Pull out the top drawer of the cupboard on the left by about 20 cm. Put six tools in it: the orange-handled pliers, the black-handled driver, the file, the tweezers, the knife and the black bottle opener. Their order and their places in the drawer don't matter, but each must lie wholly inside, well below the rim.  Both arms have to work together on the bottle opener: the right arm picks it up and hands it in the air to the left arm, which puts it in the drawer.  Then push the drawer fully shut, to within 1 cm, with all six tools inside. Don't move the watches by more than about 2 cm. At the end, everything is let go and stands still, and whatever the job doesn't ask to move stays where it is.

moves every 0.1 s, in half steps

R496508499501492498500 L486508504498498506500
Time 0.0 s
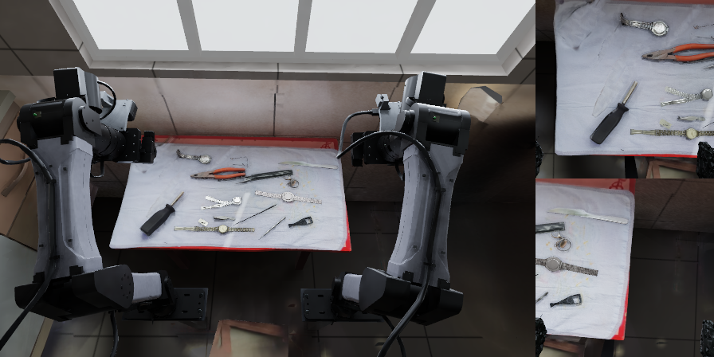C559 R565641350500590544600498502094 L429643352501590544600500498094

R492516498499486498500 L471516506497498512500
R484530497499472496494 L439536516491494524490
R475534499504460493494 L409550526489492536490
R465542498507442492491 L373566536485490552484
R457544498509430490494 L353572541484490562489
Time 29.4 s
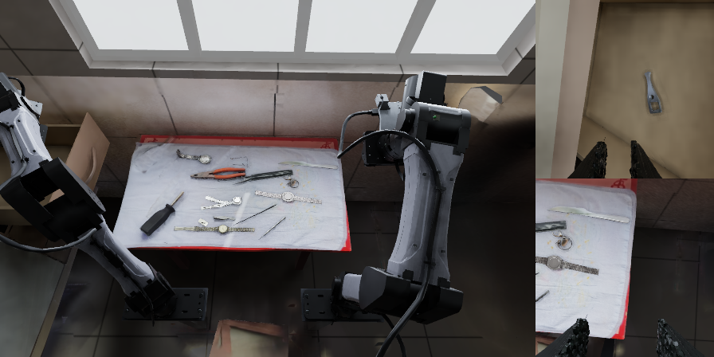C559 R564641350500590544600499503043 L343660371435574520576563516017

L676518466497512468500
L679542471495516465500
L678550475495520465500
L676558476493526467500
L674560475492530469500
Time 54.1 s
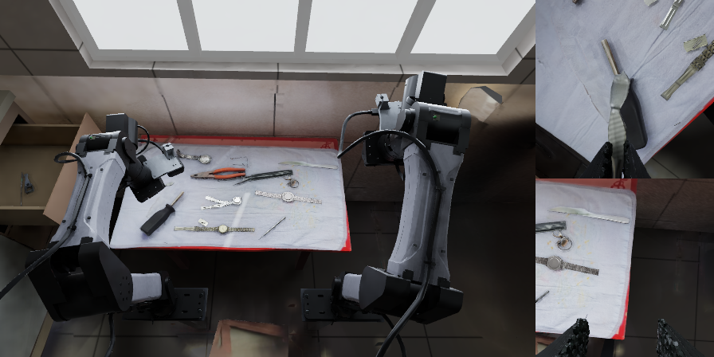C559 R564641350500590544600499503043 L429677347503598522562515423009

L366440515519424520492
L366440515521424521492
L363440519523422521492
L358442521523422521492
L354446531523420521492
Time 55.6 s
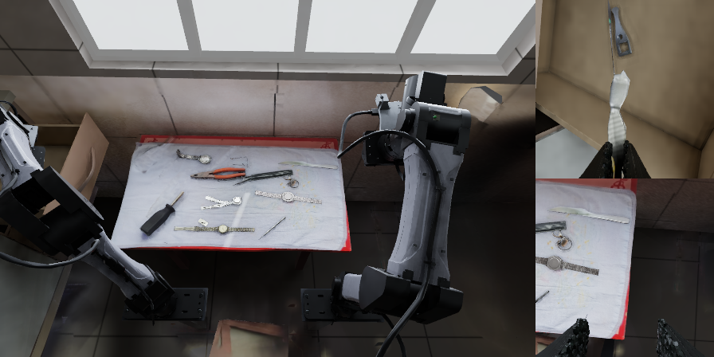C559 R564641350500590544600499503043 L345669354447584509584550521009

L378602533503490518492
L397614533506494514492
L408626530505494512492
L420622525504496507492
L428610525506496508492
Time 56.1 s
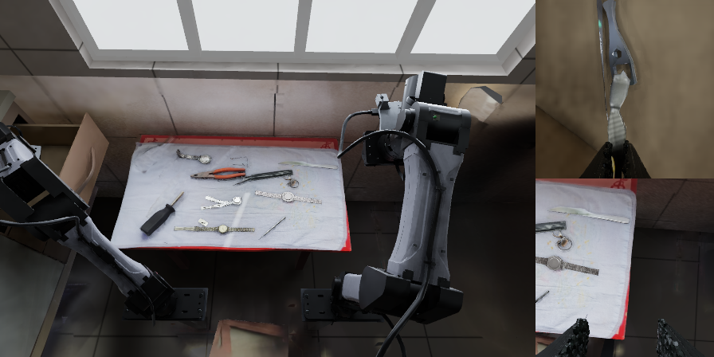C559 R564641350500590544600499503043 L328697357447585504583551524009

L442576521506498508492
L452548522508498509492
L463522519508498509492
L468506518510500509492
L470498516510500509492
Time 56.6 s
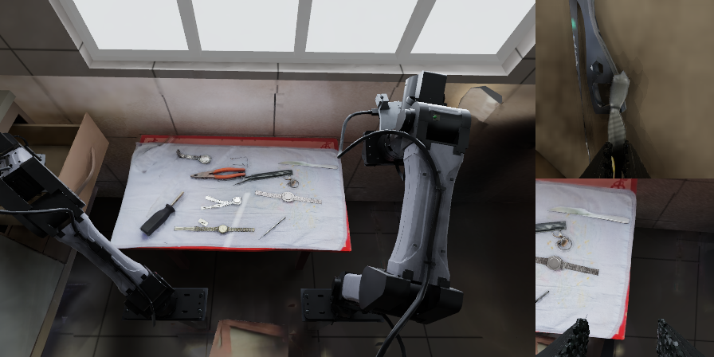C559 R564641350500590544600499503043 L325706358447585503582551524009

L473496515508500509492
L475498514506500508492
L477498514507500506492
L480500513507500506492
L485498510505500506492
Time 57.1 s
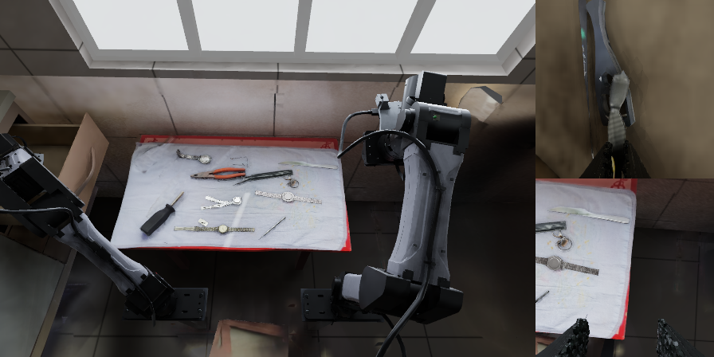C559 R564641350500590544600499503043 L322707359445583505581552525009

L489494509
L494494507
L497498503
hold
hold
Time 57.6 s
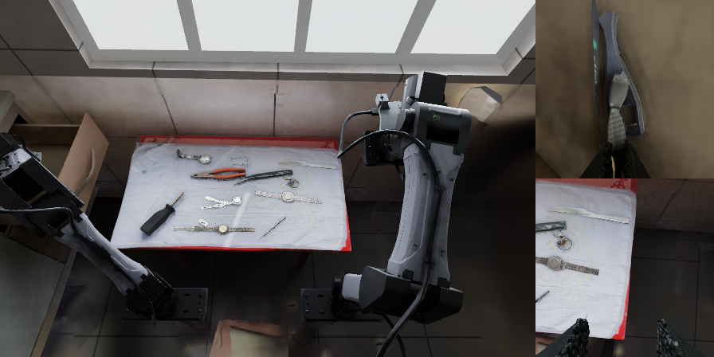C559 R564641350500590544600499503043 L321706360443582506580554526009

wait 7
L502502499501500498514
L502500501501500498511
L502500499501500498508
hold
hold
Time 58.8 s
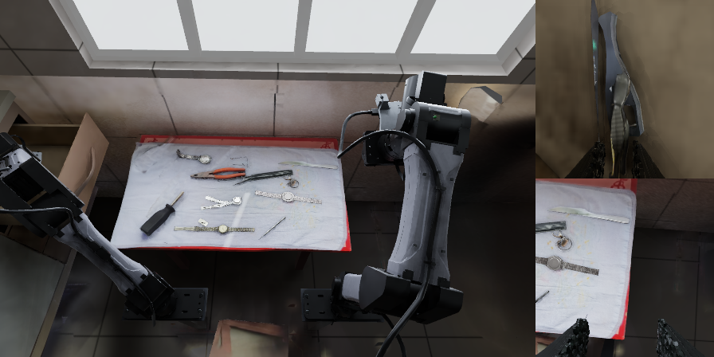C559 R564641350500590544600499503043 L321706360443582506580553526019

hold
L507484496
L514468496499500502500
L528430491
L541392489501502504500
L557340483502502509500
L566300482504502514500
L587298481505504512500
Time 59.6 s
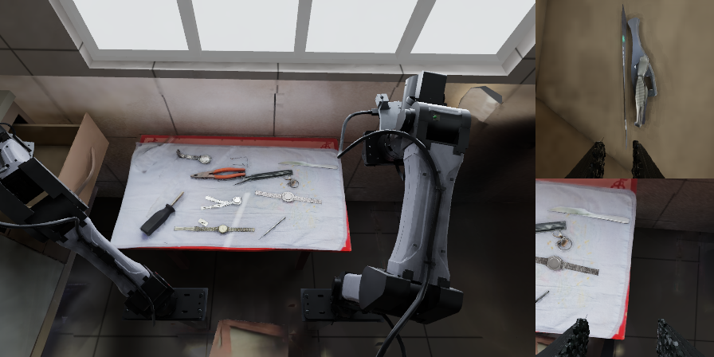C559 R564641350500590544600499503043 L327687359442581509580555525019

L598316476502504509500
L626360468501506498500
L650394462500506492500
L674436459501510484500
L691474458500514477500
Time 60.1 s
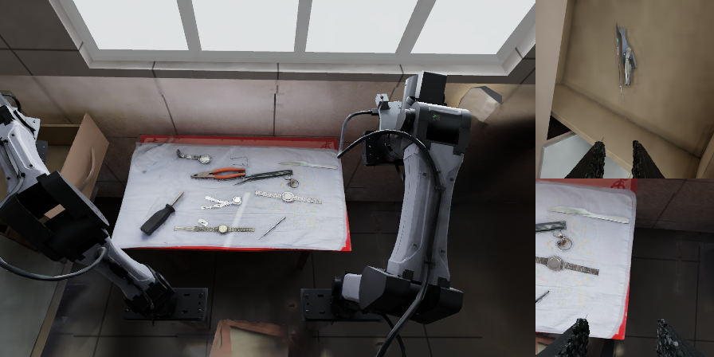C559 R564641350500590544600499503043 L351663357443580516582554521019

L695504467500520471500
L692514477502524471500
L689518494502532471500
L688522505503536474500
L683526514503542474500
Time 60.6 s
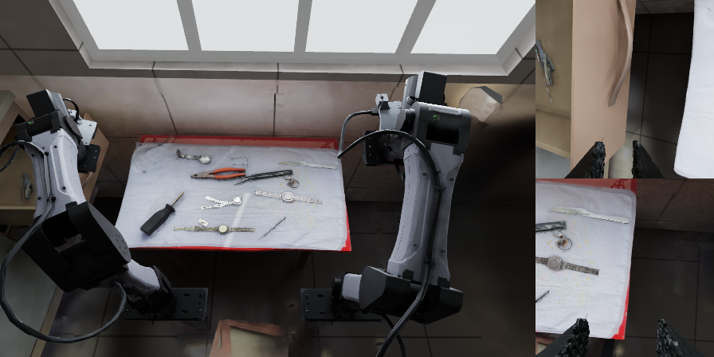C559 R564641350500590544600499503043 L386666358461588528591541501019

L681530515501544475500
L678530518501546475500
L676530518503546476500
L676530518503546476504
L671526520505546476500
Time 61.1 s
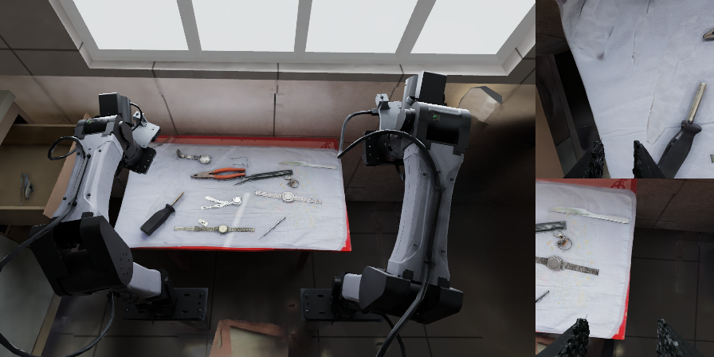C559 R564641350500590544600499503043 L422673365485592535591527468022

L669522528509546478500
L668524532509546476500
L669532534505546474500
L669540536503548476500
L670540537503548476500
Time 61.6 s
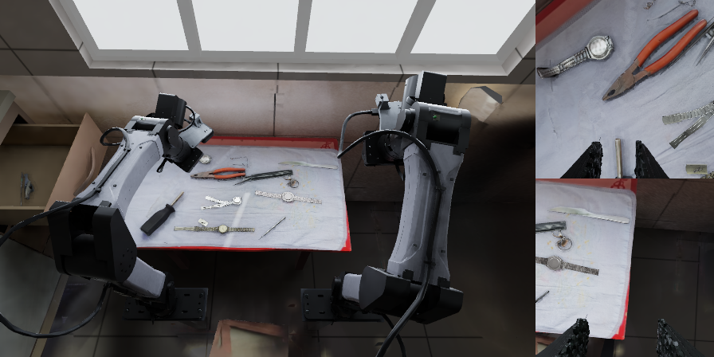C559 R564641350500590544600499503043 L455680373510592537577517439023

L672530539505550474500
L673518544508550473505
L675506549512552472505
L677504549512554472500
L680506546512556472500
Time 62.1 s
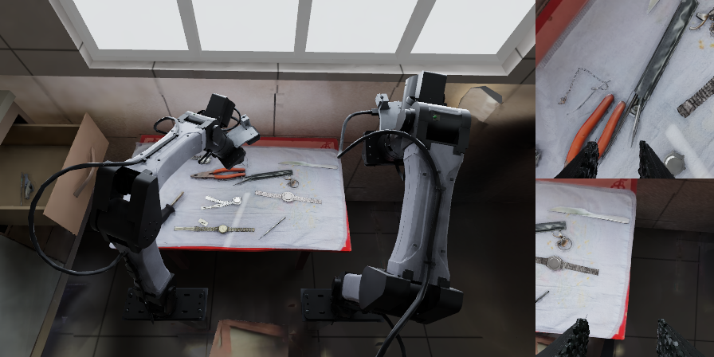C559 R564641350500590544600499503043 L488688381533590530556507417027

L680508542510556472500
L679510537508558471500
L680508533508560471500
L678508531508560473500
L672520523505558474500
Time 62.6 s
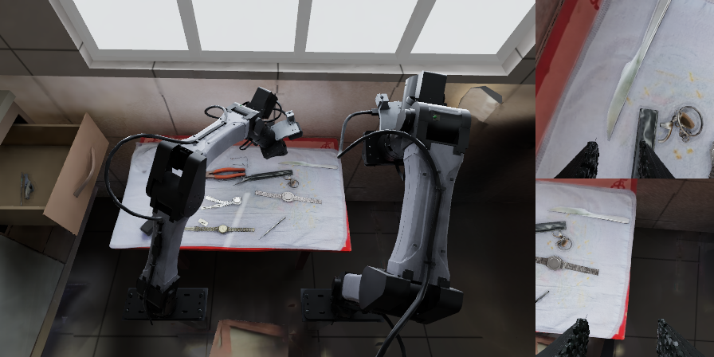C559 R564641350500590544600499503043 L523694393554582519526506404027

L663532512501558475500
L623556494497548482505
L587572481493538490505
L544566469489526495500
L525548472493518496500
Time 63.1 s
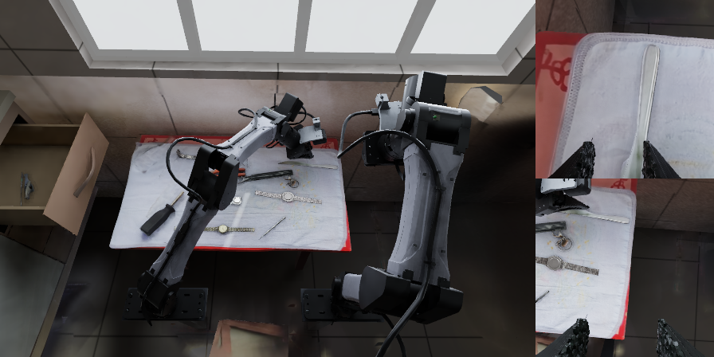C559 R564641350500590544600499503043 L543707397564576507504506400031

L514520473495512496500
L513506477497510497500
L512506479497508497500
L512506479495508496500
L512506479495508496500
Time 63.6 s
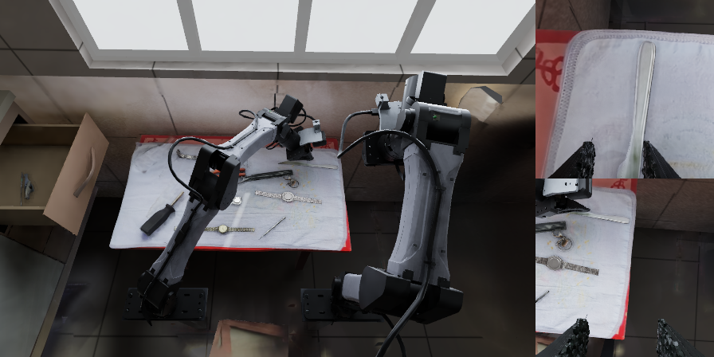C559 R564641350500590544600499503043 L544707396565576506502506400031

L512506479495506496500
L510506480496506499500
L507508483
L503506490
L499504496
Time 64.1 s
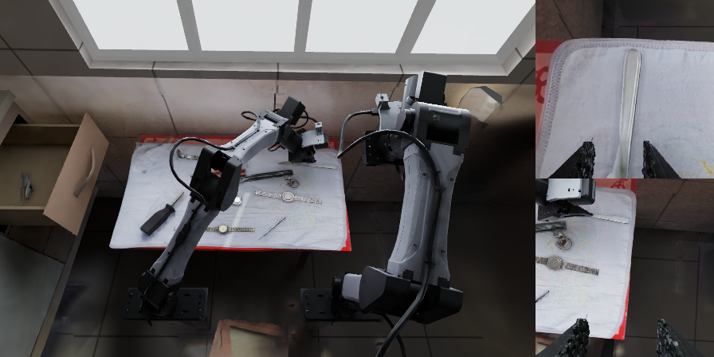C559 R564641350500590544600499503043 L546707394566575503499504400031

L496504499
L496504501
L496504501
L496502501
L498502501
